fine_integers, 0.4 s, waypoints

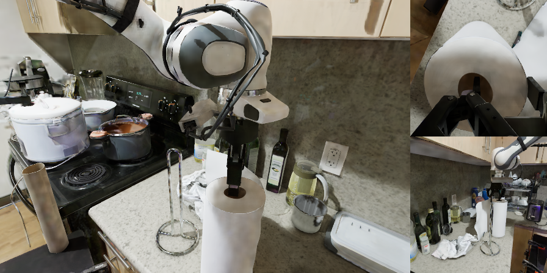R 482 -96 281, -2 -2 -100, 76 65 -2, 57. Camera 177 -364 576, 57 71 -41, 78 -62 2
48214,-9576,28058,-13174,-28438,327,5737

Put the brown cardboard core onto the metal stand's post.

44283,-5351,35722,-13254,-28566,304,7907
